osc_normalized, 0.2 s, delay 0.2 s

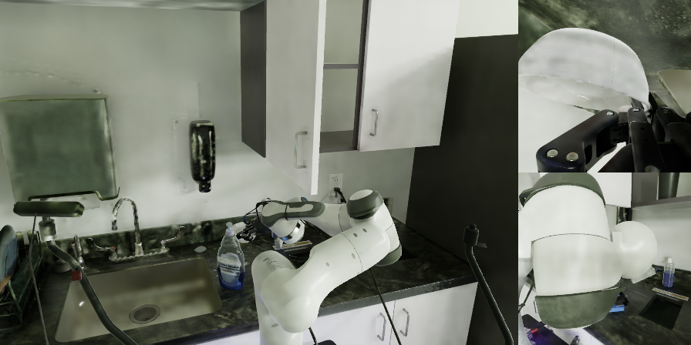R 642 -123 102, 62 56 -55, -76 60 -24, 8. Camera -717 366 818, 88 -38 -29, -39 -92 0

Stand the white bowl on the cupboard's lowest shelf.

[0.002, 0.002, 0.001, 0.000, 0.000, 0.000, 1.00]
